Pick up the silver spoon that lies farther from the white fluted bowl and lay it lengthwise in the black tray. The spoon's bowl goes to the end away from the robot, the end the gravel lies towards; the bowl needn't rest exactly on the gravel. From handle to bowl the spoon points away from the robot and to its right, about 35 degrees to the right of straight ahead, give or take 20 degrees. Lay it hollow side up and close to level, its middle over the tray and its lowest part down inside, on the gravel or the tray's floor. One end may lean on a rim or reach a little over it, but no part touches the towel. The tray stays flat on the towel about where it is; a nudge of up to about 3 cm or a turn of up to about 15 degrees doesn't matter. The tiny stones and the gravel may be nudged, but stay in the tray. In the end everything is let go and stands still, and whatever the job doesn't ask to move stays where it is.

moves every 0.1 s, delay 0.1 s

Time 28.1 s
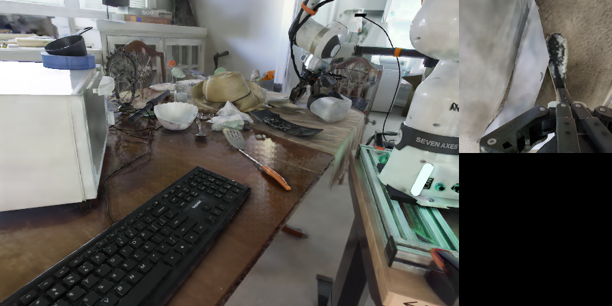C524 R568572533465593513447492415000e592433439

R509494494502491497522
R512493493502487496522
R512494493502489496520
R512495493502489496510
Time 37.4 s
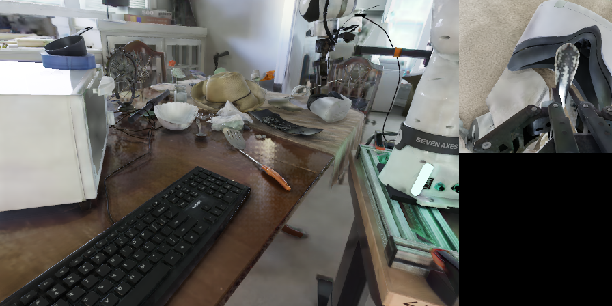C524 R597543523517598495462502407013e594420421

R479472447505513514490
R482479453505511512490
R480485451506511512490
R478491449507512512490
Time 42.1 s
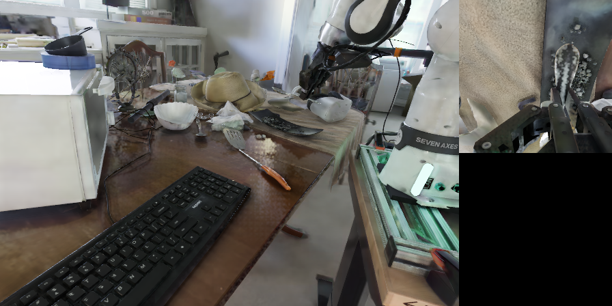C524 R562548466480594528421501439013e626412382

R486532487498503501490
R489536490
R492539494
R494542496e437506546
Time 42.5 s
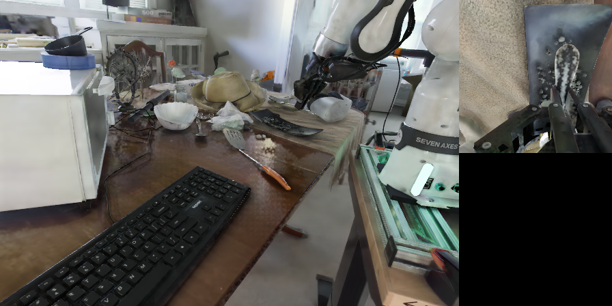C524 R559555462481594528419501441013e615411389

R493539497e452509548
R493535499e465510549
R493528500e476510545
R494522499e485509539
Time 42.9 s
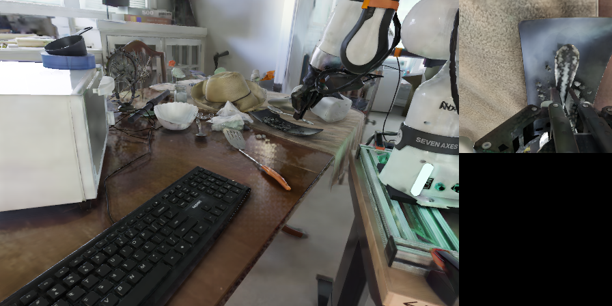C524 R559563461483595527418501443013e602412397

R495515498
R496508499
R496504501502498501522
R497502502502499501522
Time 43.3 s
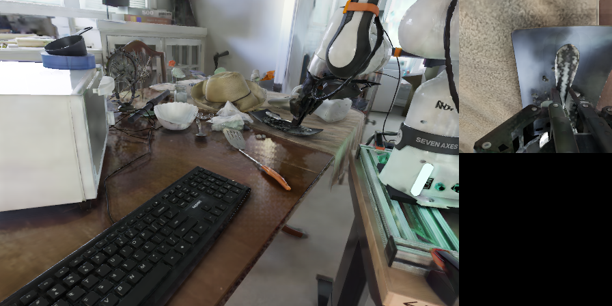C524 R559567461482595525418500442013e600413404

R496501501501499501522
R497501500501499501513
hold
hold
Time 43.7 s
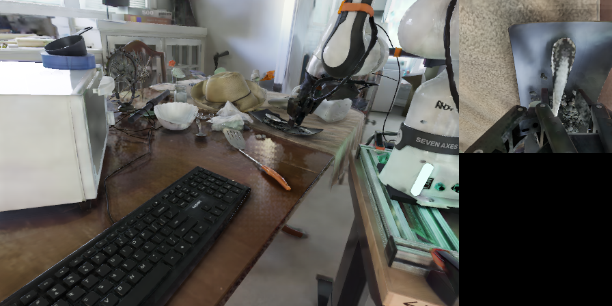C524 R557568461481595526419500442035e599414405

hold
hold
hold
hold
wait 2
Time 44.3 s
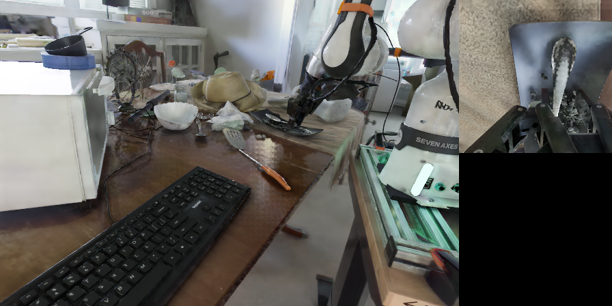C524 R557568461481595526419500442035e599414406

R501492499
R501484499
R504472502500502499511
R509464504499503496511
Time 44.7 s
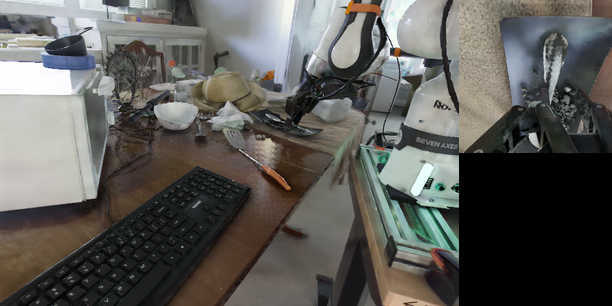C524 R555566460477594524421497438036e601413405

R511467507500504494509e550490458
R502456508496503492521e575494454
R493445507492502491521e590498455
R488439504488501491535e594501460
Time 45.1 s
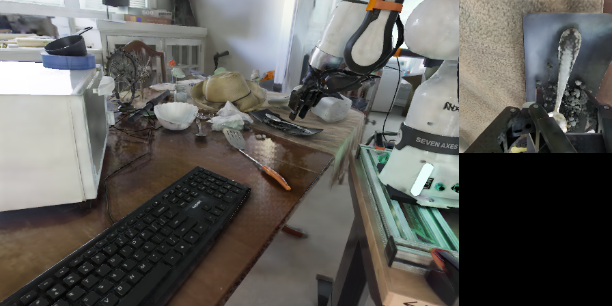C524 R559562463482595525421501439051e606412399

R484436500485501492526e593504468
R482442492483500495523e583507478
R481452484483498497514e568508488
R486469481487498500506
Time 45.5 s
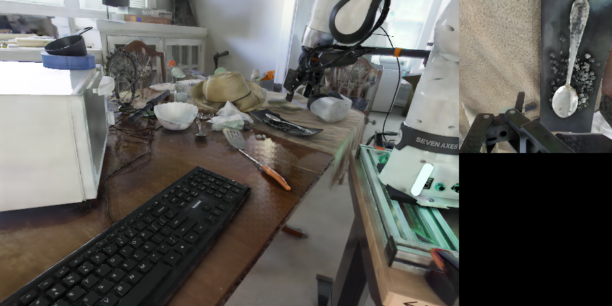C524 R558548469492598520420506441086e620411391

R492485482491498501500
R497496484493499501500
R497500486494500501500
R497500487495500501500
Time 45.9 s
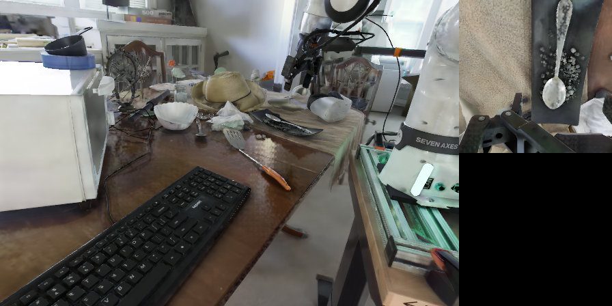C524 R556543468492599515421503439089e629412390

R496499487495500501500
R497498489496500501500
R498498493
R499498497
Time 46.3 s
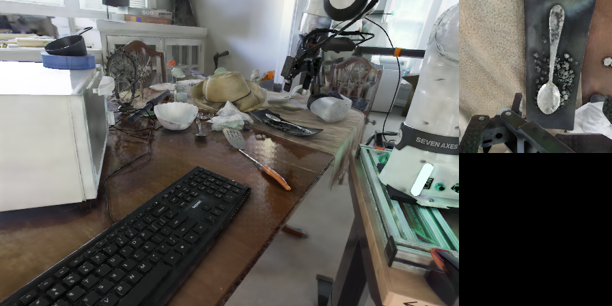C524 R555543465492599511421501439089e630413390

hold
hold
hold
hold
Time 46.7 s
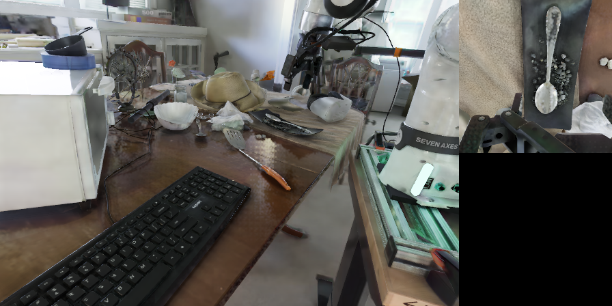C524 R555542465491599510421499439089e631413390

hold
hold
hold
hold
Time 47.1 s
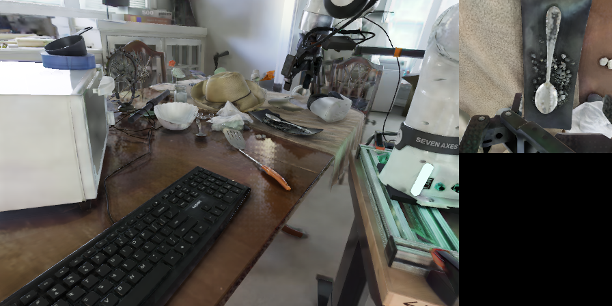C524 R555542465491599510421499439089e631413390

hold
hold
hold
hold
